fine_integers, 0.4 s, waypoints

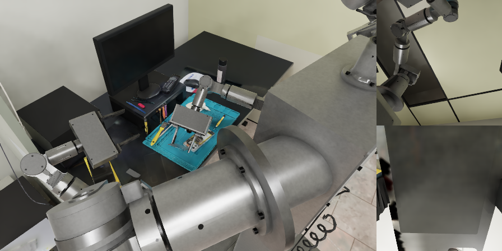R 398 64 106, -30 70 -65, -88 -46 -9, 73. L 443 254 332, 0 -100 -9, 91 -4 42, 96. Camera -153 475 958, 53 -44 -72, -63 -78 1
39798,6391,10630,-21404,12412,9129,7274,44301,25439,33175,14571,9308,-8533,9596

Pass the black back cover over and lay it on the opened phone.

41723,-1311,5525,-23685,16630,5387,3279,44293,25437,33169,14580,9290,-8514,9570
